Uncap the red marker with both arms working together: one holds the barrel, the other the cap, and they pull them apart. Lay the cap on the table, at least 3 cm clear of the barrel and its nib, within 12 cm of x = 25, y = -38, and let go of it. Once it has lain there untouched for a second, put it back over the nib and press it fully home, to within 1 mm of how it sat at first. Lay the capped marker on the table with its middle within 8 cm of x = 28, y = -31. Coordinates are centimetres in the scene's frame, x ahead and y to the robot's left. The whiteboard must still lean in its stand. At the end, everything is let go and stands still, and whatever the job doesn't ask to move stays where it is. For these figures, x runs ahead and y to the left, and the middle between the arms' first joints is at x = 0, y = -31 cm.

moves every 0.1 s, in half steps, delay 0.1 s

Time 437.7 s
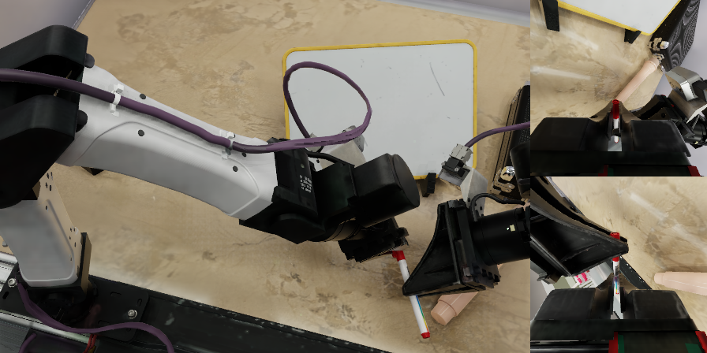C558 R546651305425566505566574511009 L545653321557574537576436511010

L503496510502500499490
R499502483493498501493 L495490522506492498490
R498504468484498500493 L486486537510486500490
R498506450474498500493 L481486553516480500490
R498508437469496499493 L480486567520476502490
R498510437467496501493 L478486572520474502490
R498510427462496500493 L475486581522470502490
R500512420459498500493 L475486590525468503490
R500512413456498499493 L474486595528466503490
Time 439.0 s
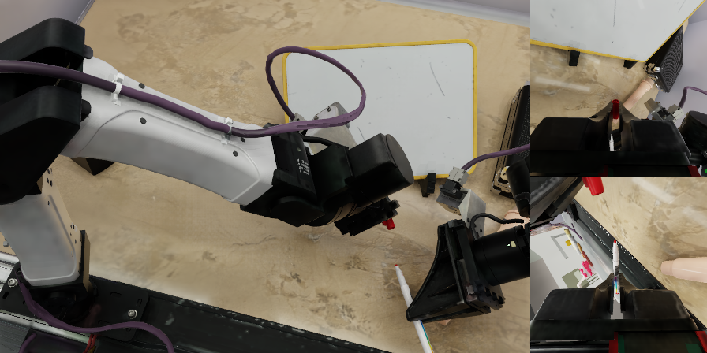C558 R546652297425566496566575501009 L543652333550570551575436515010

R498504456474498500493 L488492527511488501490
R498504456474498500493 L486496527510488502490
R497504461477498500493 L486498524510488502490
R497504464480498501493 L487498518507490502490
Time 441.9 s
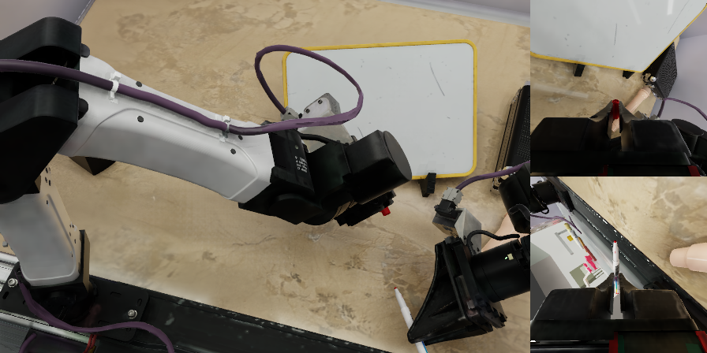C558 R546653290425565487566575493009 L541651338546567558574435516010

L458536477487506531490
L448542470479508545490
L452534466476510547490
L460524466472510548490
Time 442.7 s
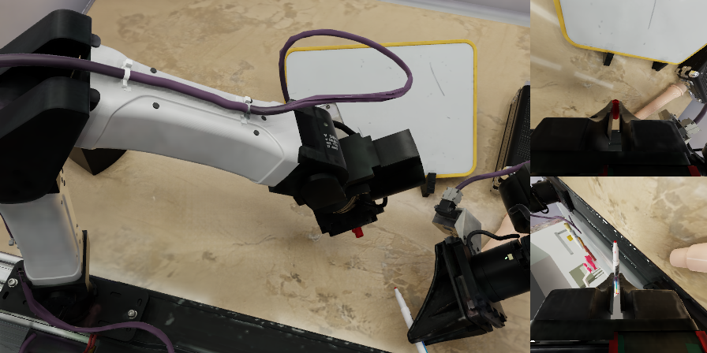C558 R546653290425565487566575493009 L531656331522588543593467519010

L468552479469510558490
L486552488475506546490
L498552494481506533490
L493548498486502524490
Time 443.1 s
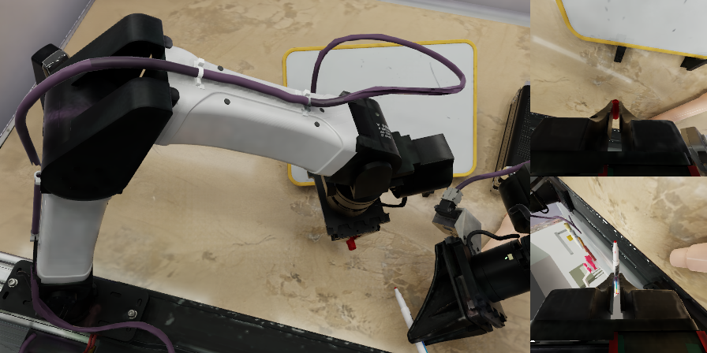C558 R546653290425565487566575493009 L530663329503595532598491518010

L490542498490502516490
L489536499492500512490
L492534499495500509490
L490536500495500509490
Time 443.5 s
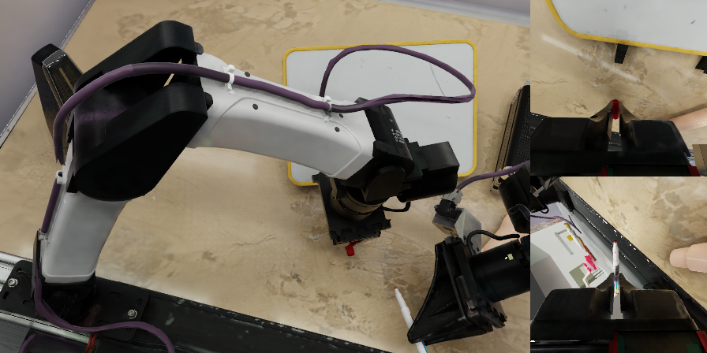C558 R546653290425565487566575493009 L530666329498596529598497517010

L487540500493500511490
L487536500493500511490
L487532500495500509490
L487530500495500509490
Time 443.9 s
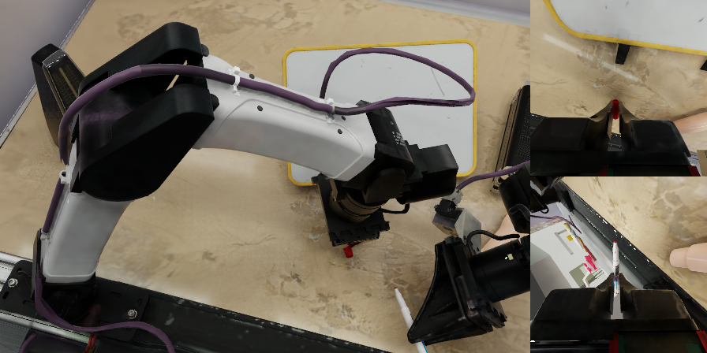C558 R546653290425565487566575493009 L530668328497596528598498517010

L487528500495500509490
L490528500496500508490
L490528500496500508490
L490524500495500507490
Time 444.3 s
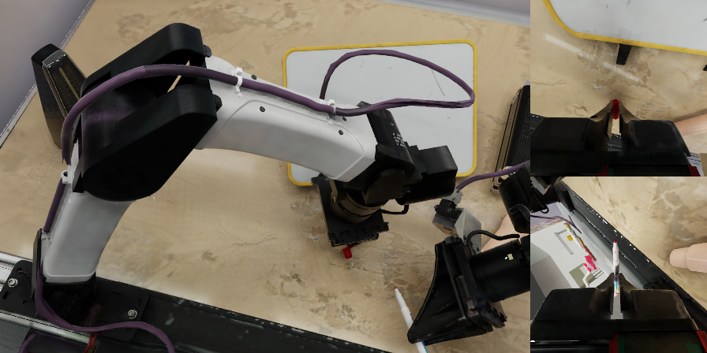C558 R546653290425565487566575493009 L529669328496596528599499517010

L493514501
L497504500
hold
hold
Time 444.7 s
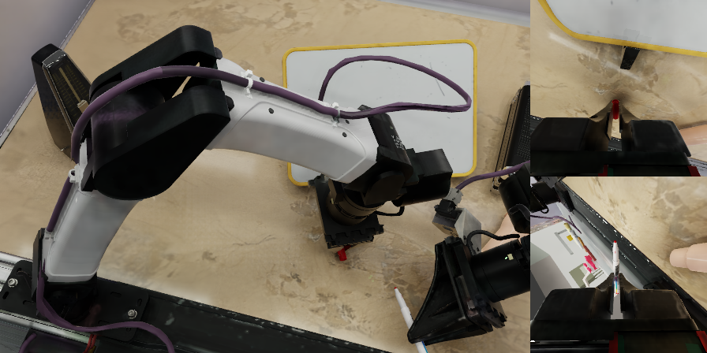C558 R546653290425565487566575493009 L528671329493596526598502517010

L502504499500500500536
L502510499500500500536
L502516499500500500532
L502514499
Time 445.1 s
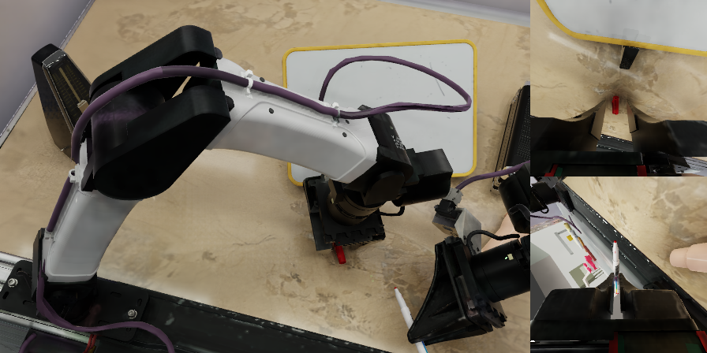C558 R546653290425565487566575493009 L528671329493596526599502517044

L502514499
L502514499
L502514499
L502514499
L502514499
L502514499
L502514499
L502514499
L502514499
L502514499
L502514499
L502514499
L502514499
L502514499
L502514499
L502514499
L502514499
L502510499500500500491
L502506499500500500491
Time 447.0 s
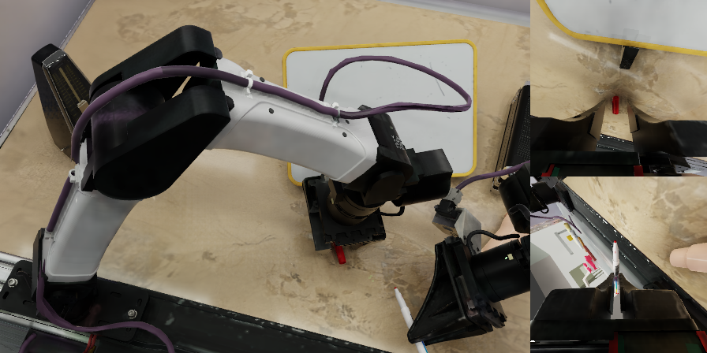C558 R546653290425565487566575493009 L528671329493596526599502517044

L502506499500500500460
L496506498500500503463
L495504497500500503474
L492504496499500506490
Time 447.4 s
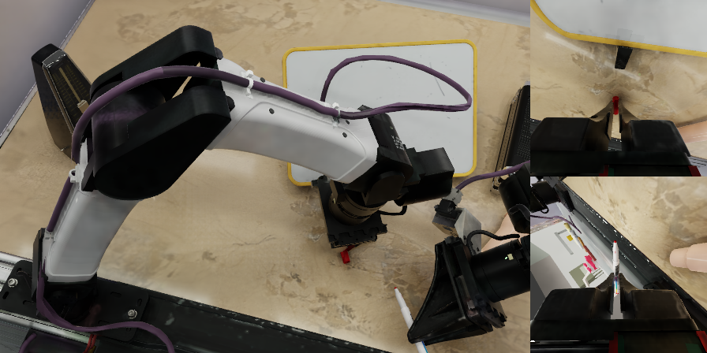C558 R546653290425565487566575493009 L529672329496596526599500517010

L492504496499500506490
L492504496499500506490
L496490498500500500490
L502476499502500496490
L524454504503500482490
L545434508506500469490
L546432506506500469490
R501500507507500499493 L545422508507500458490
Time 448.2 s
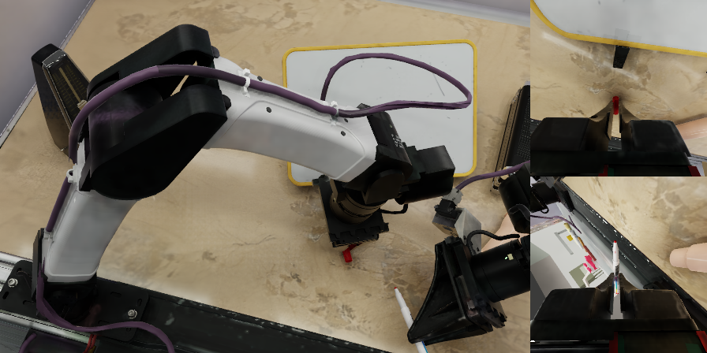C558 R546653290425565487566575493009 L531670329499596527598496517010

R501498514514500499493 L536424507510500451490
R503498520520500499493 L533420507511500443490
R504496525524500498493 L543410509513500436490
R505498529527500499493 L562406514512500429490
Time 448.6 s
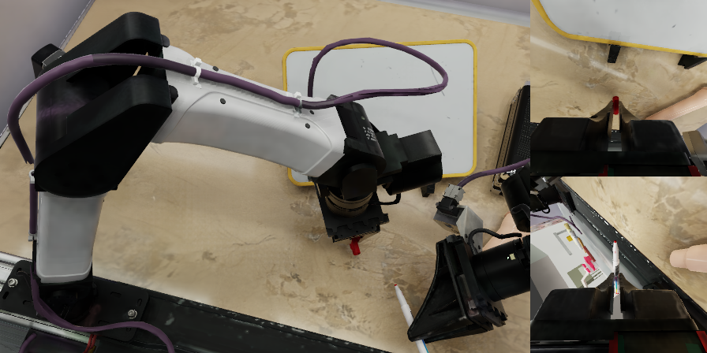C558 R546652291425565490565575496009 L532663329515594530596479517010

R505500532527500499493 L569406516514500428490
R505502529522500498493 L561424515511500443490
R505504529523500497493 L557428516510500446490
R505502532526502497493 L554428516509500444490
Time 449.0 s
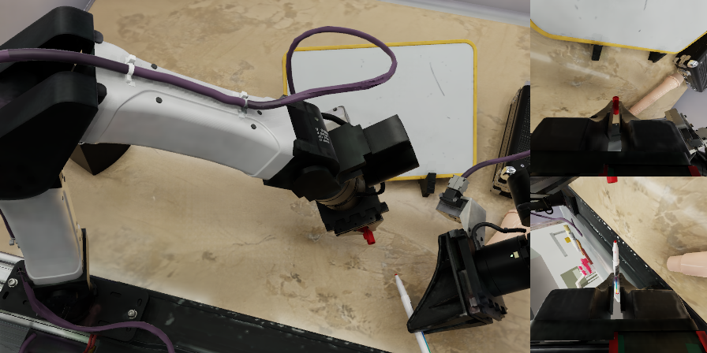C558 R546651294424565496565576504009 L537656330537586534588456515010

R506502539523502497493 L538442513508500453490
R504502540519502498493 L532448511507500461490
R503504539510502497493 L530450509507500467490
R504504537509502498493 L523458507506500472490
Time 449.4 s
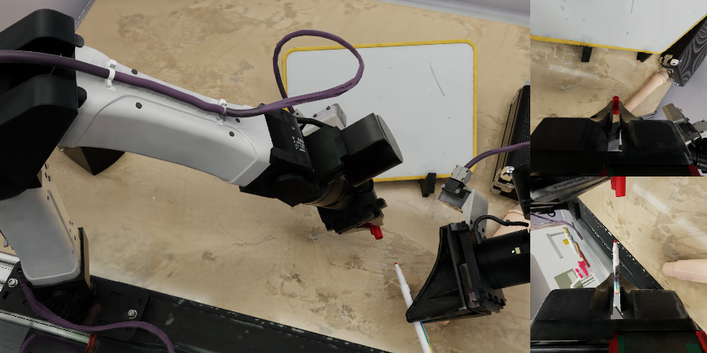C558 R546651297424565501565575510009 L539655331549580535582444515010

R503504533507502497493 L519460508505500478490
R504504530506502498493 L519456508504500479490
R502504532 L522454508505500481490
R501506530 L521456507503500482490
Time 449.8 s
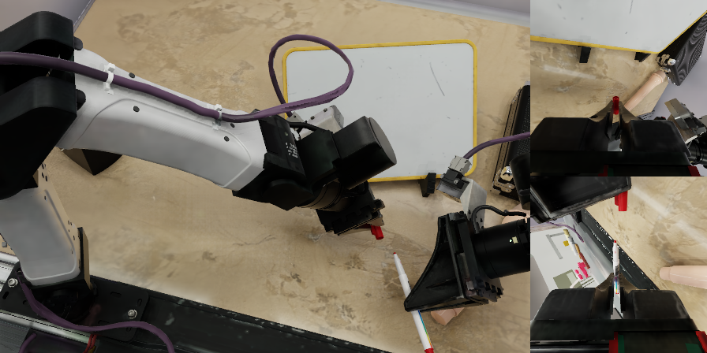C558 R546650300424565502565575510009 L539655331551578536580441514010

R502506524 L519458505505500483490
R504506517 L517458505505500483490
R504506515 L514462504504500486490
R503506513 L511474504502500490490
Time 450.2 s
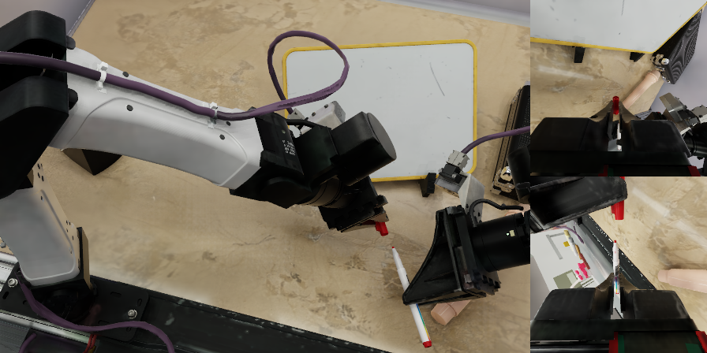C558 R546650302424565502565575511009 L540652331555575536577438514010

R503506513 L507490502
R504504512
R503502507 L500504500
R502502506 L500504500
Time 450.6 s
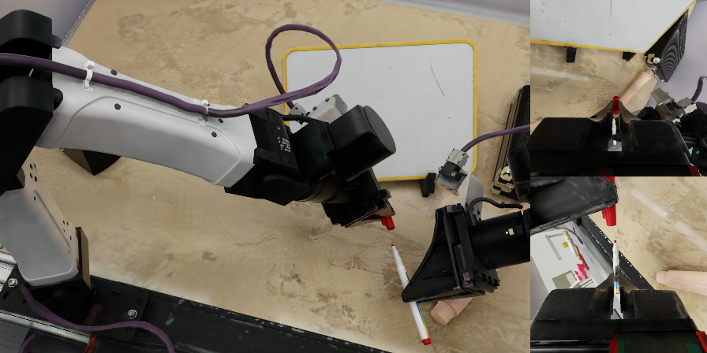C558 R546651303424565503565575511009 L541649332558573537575435513010

L500504500
L500504500
L500504500
L500504500
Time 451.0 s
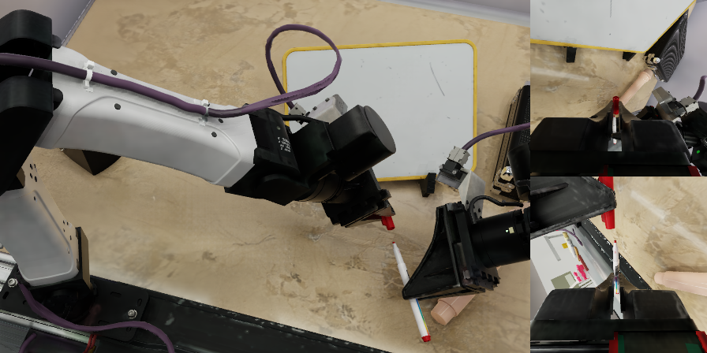C558 R546651304425566504566574512009 L541650332557573537575435513010

L500504500
L500504500
L500504500
L500504500
L500504500
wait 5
R498498501
R498496507
R498494510
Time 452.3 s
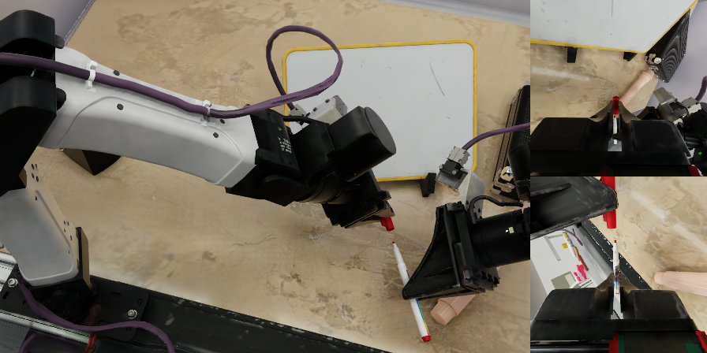C558 R546651304425566504566574512009 L541650332557573537575435513010

R497492512
R497492512
R498494510
R497494505
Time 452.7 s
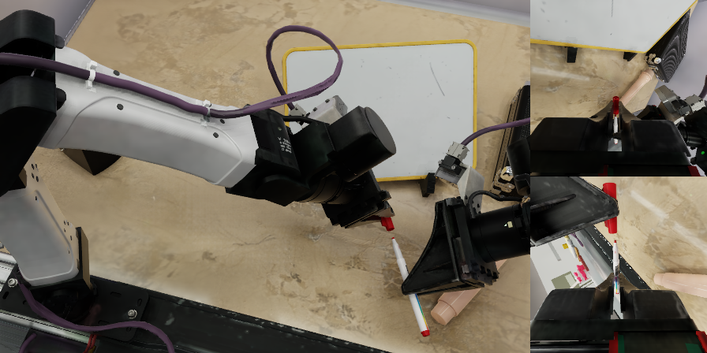C558 R546651305425566504566574512009 L541650332557573537575435513010

R497496503
R497496503
R497496503
R497496503
R498496501
hold
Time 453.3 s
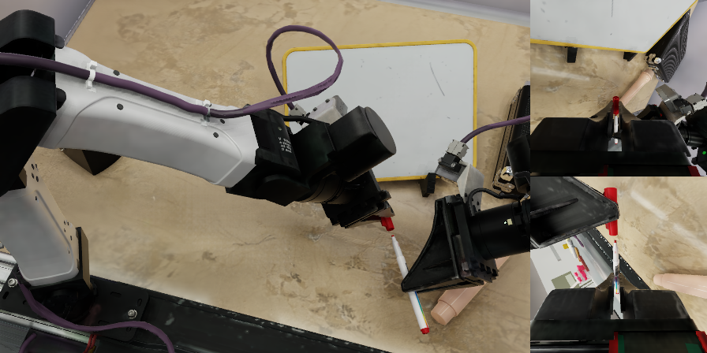C558 R546650306425566504566574512009 L541650332557573537575435513010

hold
hold
R498496504
R497494505
R496496508
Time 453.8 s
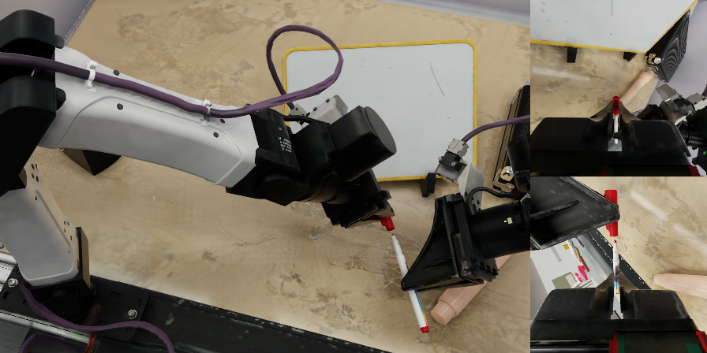C558 R546650307425566504566574511009 L541650332557573537575435513010

R496498508
R496500511
R494500515
R495500517
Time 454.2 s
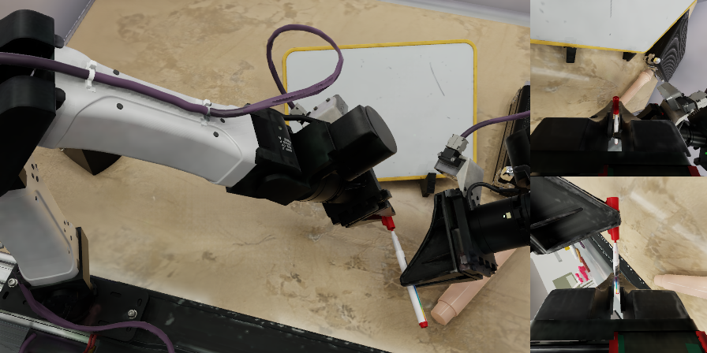C558 R545649308425566504566574510009 L541650332557573537575435513010

R494500518
R496500514
R496502511
R498500507
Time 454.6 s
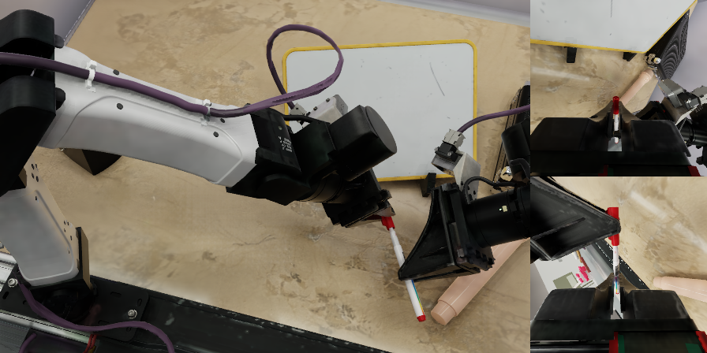C558 R545649309425566504566574510009 L541650332557573537575435513010

R498500507
R497500505
R497500505
R498500504
hold
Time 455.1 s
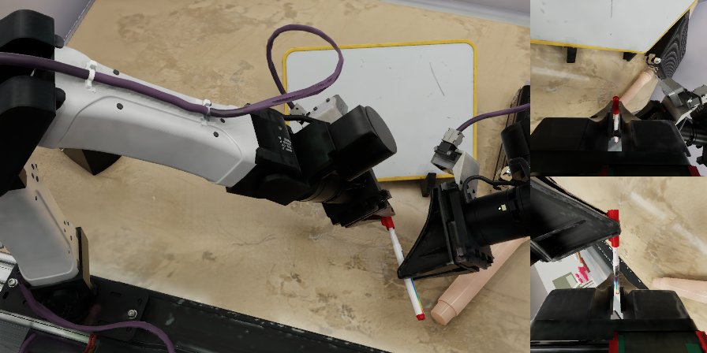C558 R545650310425566504566574511009 L541650332557573537575435513010

hold
hold
hold
hold
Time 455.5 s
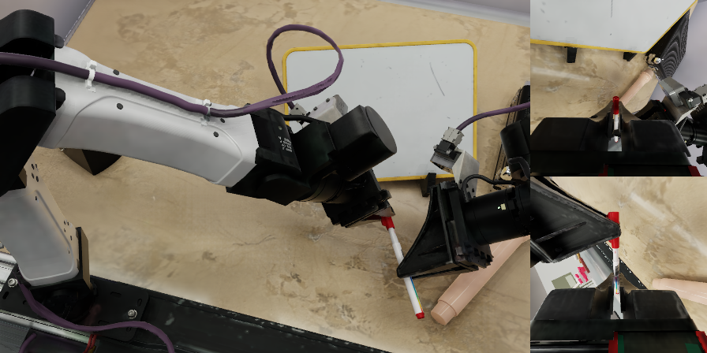C558 R545650310425566504566574511009 L541650332557573537575435513010

R498498510
R496500521
R493500533
R493500539
R494498543507500499493 L505500483496506498490
R496494549516502500493 L510500461492514496490
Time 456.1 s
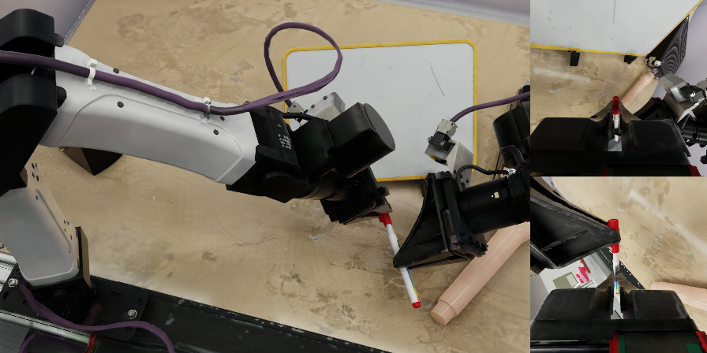C558 R544650314425566502566574511009 L541650334556574539575436514010

R498492555526504500493 L515500442486520496490
R499490560531504501493 L514502435483524495490
R501490571540502502493 L517504422479528496490
R501488584545502502493 L520504407475534494490
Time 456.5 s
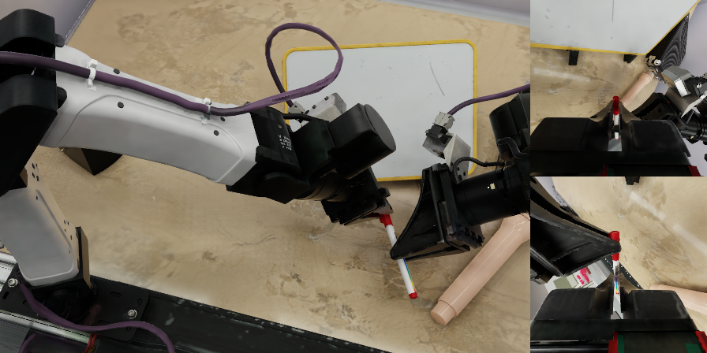C558 R544650316425566503566574510009 L541650333556573538575435513010

R499484598552502501493 L523506392471538495490
R498482609561502502493 L525506378468544495490
R498480609561502502493 L523502379467542493490
R497476608559502504493 L523500379467542493490
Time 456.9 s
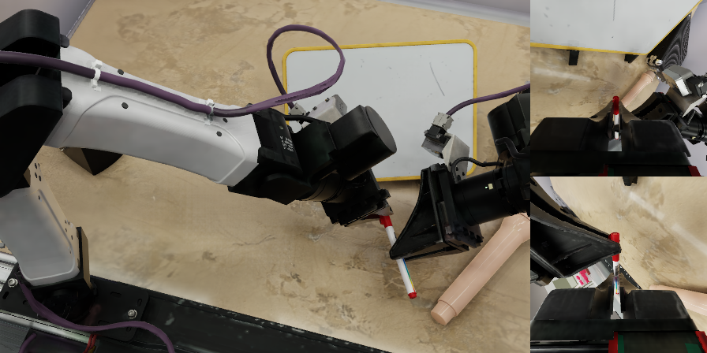C558 R544651317426567503567573510009 L541651333556574537576436513010

R497478582548502505493 L517498407475534494490
R497482564537500504493 L514494428481526495490
R496484549529500505493 L511494443483520495490
R497486538524500504493 L508494455489516496490
R497488528518500503493 L505492465492512496490
R498488520515500503493 L504492473492510496490
R498490514511498504493 L504492479495508497490
R498490510508498504493 L503490485497506497490
R498490504505498503493 L501490489497504497490
R497492500 L499490496500502497490
R498492494501498504493 L498490501500498497490
R500492490498498504493 L498490507
R500492490 L498490504
R498492491 L498490501
R497492490 L500490500
R498492491 L499490498
R498492491 L500490500
R500492490 L500490500
R498494491 L500490500
R498494491 L500490500
R498494491 L500492500
R498494491 L500492500
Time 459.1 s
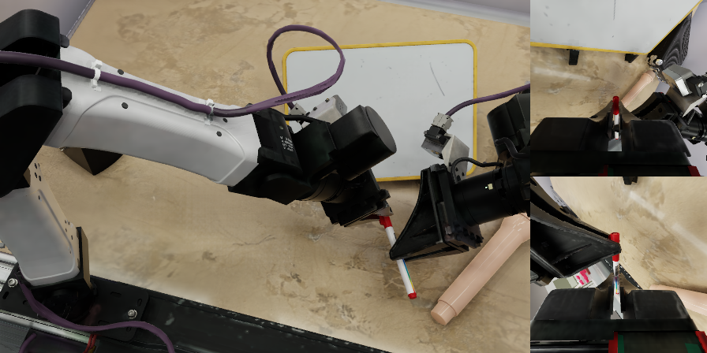C558 R544650317426567503567574510009 L541651333556574537576436513010

R499496493 L501494502
R499500493 L501496502
R501502494
R502502496
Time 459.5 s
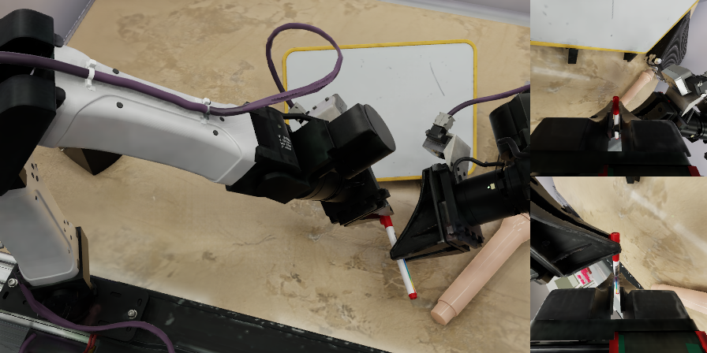C558 R544649316425566503566575510009 L541650332557574537575435513010

R500504497
R500504497
hold
hold
R502502499
R502502496
R500502497
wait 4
R500502500502502499493 L496506498501498504520
R500502503 L491510495499498506520
L473504488499498511518
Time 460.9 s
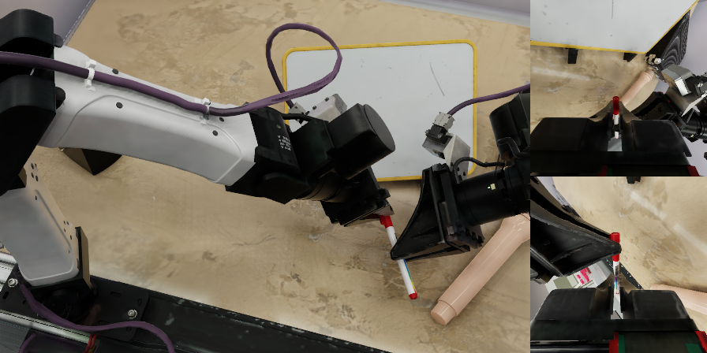C558 R544649316425566503566575511009 L541650332557573537575435513019

R501502507 L452498479497500515500
R502504509 L418480465497500518500
R502504509 L390468455496502521500
R507514512509492485493 L361460448495502522500
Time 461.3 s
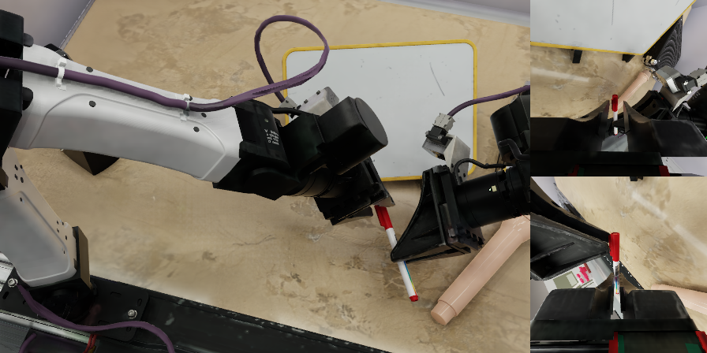C558 R543649315424565502565575512009 L537645332557572539574434514029

R513526516516482475493 L344460443494502525500
R507530528525468464493 L330468444494502528500
R504530543530462458493 L321478449494502531500
R501530556536456456493 L320484455494504531500
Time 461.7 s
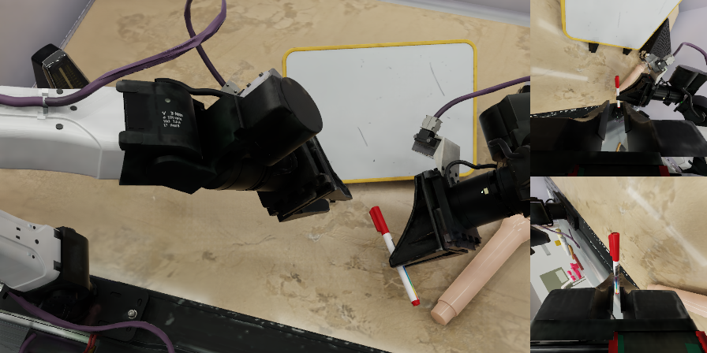C558 R543651315429570498568570524009 L519630326559570539572432513029

R505532557539456453493 L321490456494504531500
R506534559540452450493 L346482465495504522500
R509534562543450448493 L370472469496502514500
R507532569544448447493 L413484478496502514500
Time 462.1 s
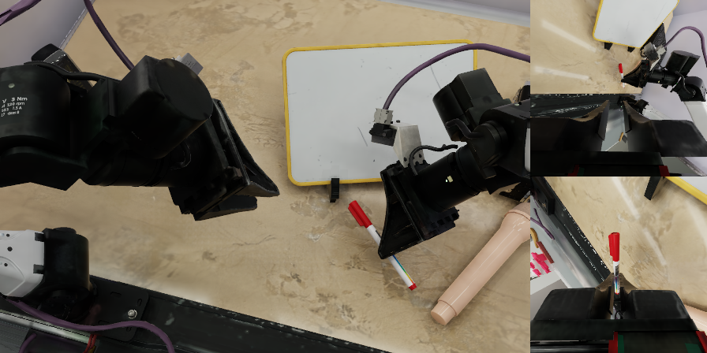C558 R540654320443582494568552552009 L497620322561569539571430513029

R506532572547446447493 L447492481496504514500
R503530574549446446493 L472514487497504518500
R502530576550446447493 L480520488495504519500
R499528570545450451493 L486516488497504515500
